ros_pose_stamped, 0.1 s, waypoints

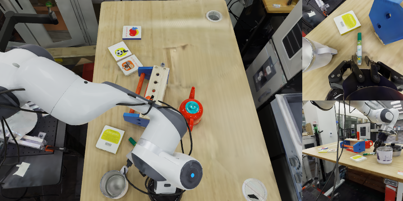R 592 -229 22, -30 32 -90, 76 65 -2, 49. Camera 588 -392 848, 3 45 -89, 100 -6 1
pose: {position: {x: 0.5917, y: -0.2293, z: 0.0223}, orientation: {x: -0.410, y: -0.884, z: -0.086, w: 0.209}}
gripper: {position: 0.0486}

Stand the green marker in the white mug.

pose: {position: {x: 0.5906, y: -0.2277, z: 0.0206}, orientation: {x: -0.408, y: -0.886, z: -0.089, w: 0.199}}
gripper: {position: 0.0487}
